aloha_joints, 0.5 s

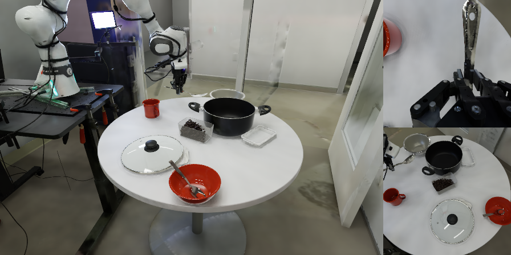R joints 7 39 13 -118 0 157 39, 542 233 100, -3 15 -99, 37 92 13, 20. Camera 838 -971 549, -16 86 -48, 98 19 0
[0.127, 0.680, 0.230, -2.055, 0.005, 2.743, 0.681, 0.24]

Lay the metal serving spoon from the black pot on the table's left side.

[0.095, 0.756, 0.275, -2.087, -0.087, 2.782, 0.473, 0.00]
